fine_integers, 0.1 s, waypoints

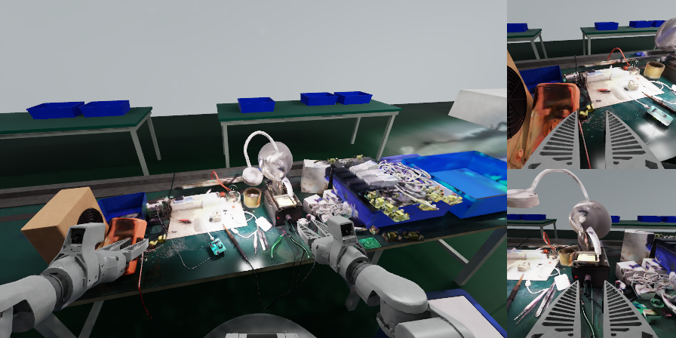R 369 -150 116, 91 24 -34, 25 -97 0, 39. L 284 365 130, 84 -3 -54, -3 -100 0, 45. Base. Camera -120 24 614, 86 0 -50, 0 -100 0
36928,-14998,11574,-24392,-3187,-17121,3940,28359,36514,12963,27402,-437,14970,4475,0,0,0

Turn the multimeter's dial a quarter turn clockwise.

36950,-15032,11527,-24480,-3069,-17062,3901,26168,41232,12310,28596,-620,12010,3559,-33,-47,6
